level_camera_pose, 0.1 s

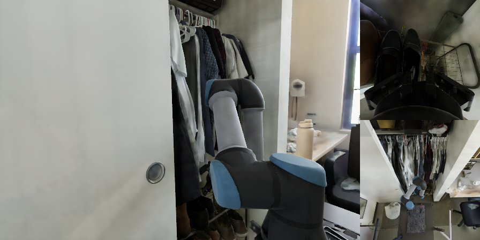R 138 514 929, -21 83 52, 73 -23 65, 30. Camera 403, 0 11 99, 100 3 0
R534628482479583552573477565030

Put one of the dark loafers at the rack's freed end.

R531639489480583553573477565015
